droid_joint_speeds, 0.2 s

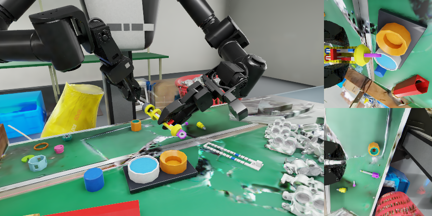R joints -28 -42 52 -110 27 -54 75, 201 -29 161, -30 46 -83, -14 84 52, 5. L joints -33 31 -46 -63 151 65 44, 343 9 114, -17 -81 -55, 38 -57 72, 33. Camera 835 -222 366, -85 39 -34, 42 91 -2

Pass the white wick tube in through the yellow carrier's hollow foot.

[-0.04, 0.04, 0.02, 0.07, -0.01, -0.02, 0.00, 1.00, 0.00, 0.00, 0.00, 0.00, 0.00, 0.00, 0.00, 0.82]
